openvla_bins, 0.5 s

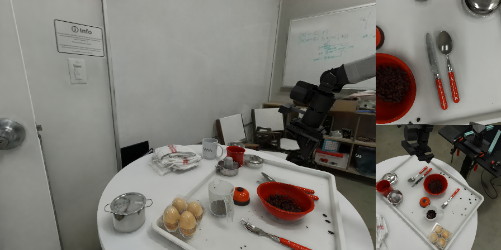R 418 95 637, -22 87 44, 70 -17 69, 74. Camera 424, 1 -97 -25

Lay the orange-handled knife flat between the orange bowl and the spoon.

done
